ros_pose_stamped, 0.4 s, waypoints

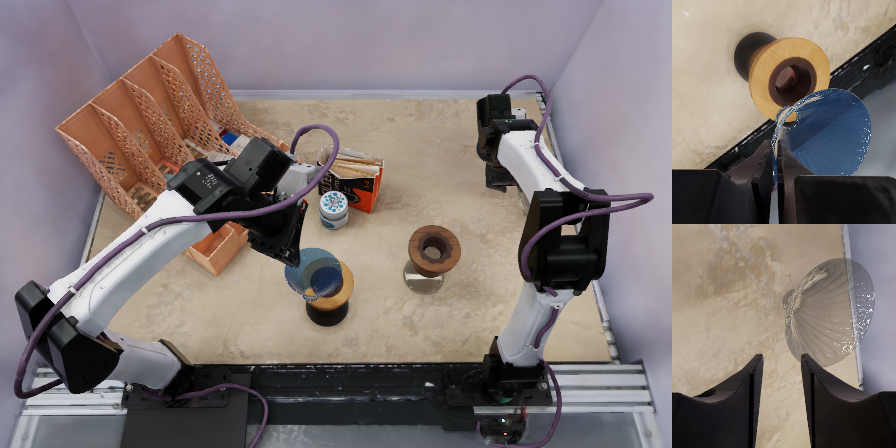R 400 -380 113, 31 -53 -79, -28 -85 45, 31. L 177 74 227, 11 -47 -88, -47 -80 37, 5. Camera -165 6 966, 48 0 -88, 0 -100 0
right_pose: {position: {x: 0.4001, y: -0.3803, z: 0.1131}, orientation: {x: 0.942, y: -0.094, z: 0.189, w: 0.260}}
right_gripper: {position: 0.0312}
left_pose: {position: {x: 0.1771, y: 0.0736, z: 0.2275}, orientation: {x: 0.942, y: -0.223, z: 0.111, w: 0.223}}
left_gripper: {position: 0.0050}

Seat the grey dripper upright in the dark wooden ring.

right_pose: {position: {x: 0.4024, y: -0.3856, z: 0.1150}, orientation: {x: 0.935, y: -0.101, z: 0.198, w: 0.278}}
right_gripper: {position: 0.0302}
left_pose: {position: {x: 0.1850, y: 0.0573, z: 0.2530}, orientation: {x: 0.919, y: -0.232, z: 0.167, w: 0.270}}
left_gripper: {position: 0.0000}
